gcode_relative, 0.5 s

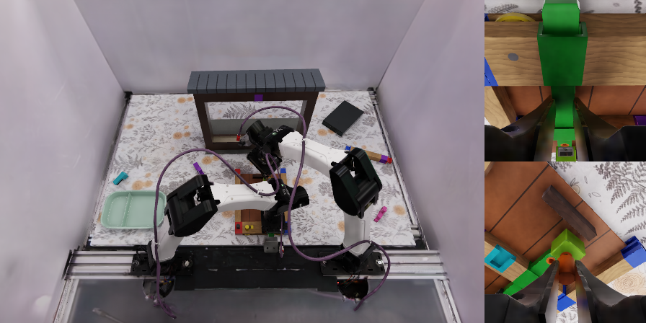R 296 -41 69, 18 21 -96, 71 -70 -2, 15. L 160 -52 25, -1 2 -100, -1 100 2, 17. Camera -179 23 949, 51 2 -86, 0 -100 -2

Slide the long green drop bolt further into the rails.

T1 G91 G1 X0.0 Y0.0 Z0.0 A0.0 B0.0 C0.0 S0.0
T2 G91 G1 X-0.3 Y0.7 Z-0.1 A0.0 B0.0 C0.0 S0.0
